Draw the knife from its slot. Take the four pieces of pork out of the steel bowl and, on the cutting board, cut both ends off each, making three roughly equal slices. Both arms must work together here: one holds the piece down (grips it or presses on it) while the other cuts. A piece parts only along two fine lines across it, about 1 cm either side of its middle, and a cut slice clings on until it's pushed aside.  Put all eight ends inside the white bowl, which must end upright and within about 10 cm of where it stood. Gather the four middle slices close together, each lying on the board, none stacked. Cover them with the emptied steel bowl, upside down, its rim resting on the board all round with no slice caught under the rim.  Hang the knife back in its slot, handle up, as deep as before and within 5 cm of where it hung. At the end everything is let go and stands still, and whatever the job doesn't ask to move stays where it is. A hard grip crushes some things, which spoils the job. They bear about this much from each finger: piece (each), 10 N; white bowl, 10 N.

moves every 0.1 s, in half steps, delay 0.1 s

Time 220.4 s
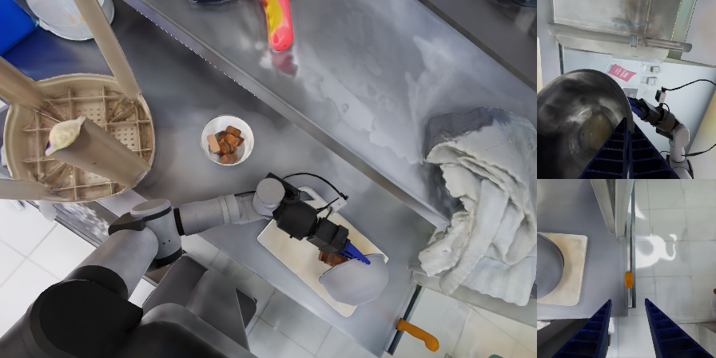C576 R627642170528587541582500443044e568555098 L587651226586484451494402521005e465652245

L494536526507504507514
L493532522513506513512
L494518523517508515522e498468554
L495512521517510515516e502462557
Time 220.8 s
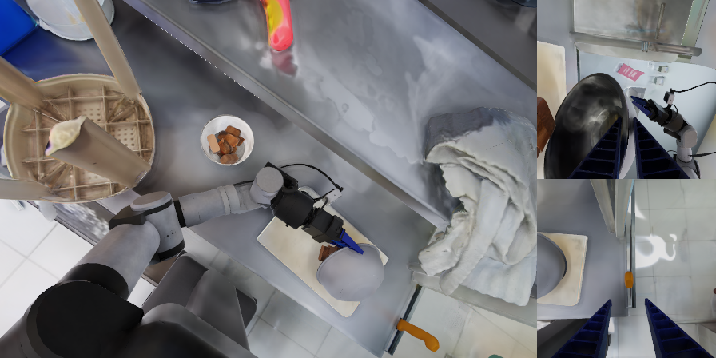C576 R627642170528587541582500443044e568555098 L585657231585492448500401516020e466649250

L496516519520512515526
L496522519521512517519
L497524521521512517527
L498524518521512517518
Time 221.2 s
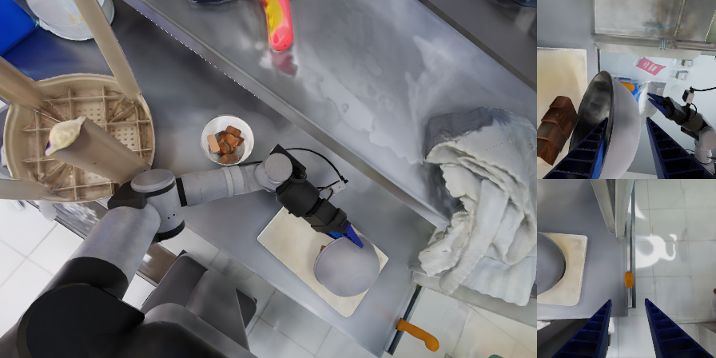C576 R627642170528587541582500443044e568555098 L584661235580509441512401502052e468641260

L500526514522512519527
L501528512522514519519
L502530506521514517524
L503532505521512517516
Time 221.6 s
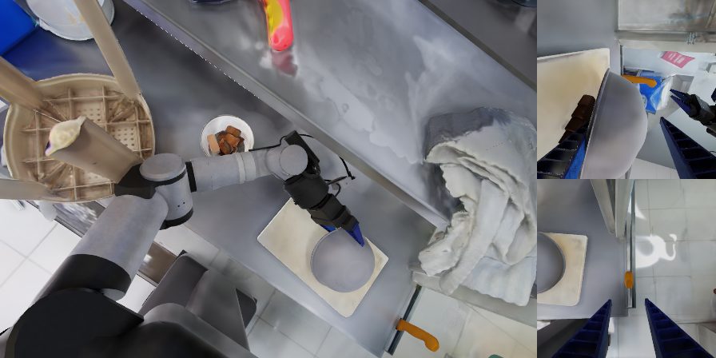C576 R627642170528587541582500443044e568555098 L584666237572528437525404485086e474634266

L503528501515508512512
L504524502510506508505
L501522502505502504500
L502514503
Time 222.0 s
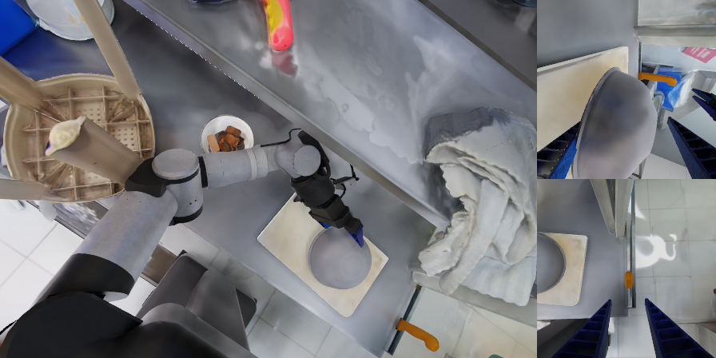C576 R627642170528587541582500443044e568555098 L584672238566540436531408475101e479630267

L498510518
L492506532
L494500541
L495496542
